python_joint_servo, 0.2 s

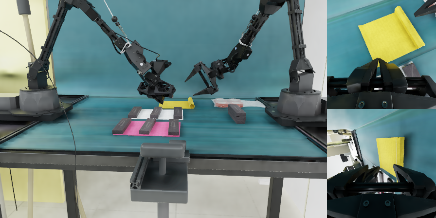R joints -51 14 40 -75 -38 135, 255 -100 79, 9 84 -54, -9 -53 -84, 66. L joints 6 26 21 69 41 -115, 177 26 30, 66 -25 -71, -38 -93 -1, 0. Camera -936 -62 265, 97 7 -23, 7 -100 0
right.servo_j([-0.892, 0.236, 0.695, -1.315, -0.667, 2.361])
right.gripper.move(0.066)
left.servo_j([0.109, 0.453, 0.363, 1.203, 0.719, -2.011])
left.gripper.move(0.000)

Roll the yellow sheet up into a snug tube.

right.servo_j([-0.898, 0.242, 0.662, -1.338, -0.692, 2.359])
right.gripper.move(0.067)
left.servo_j([0.103, 0.439, 0.365, 1.208, 0.714, -2.013])
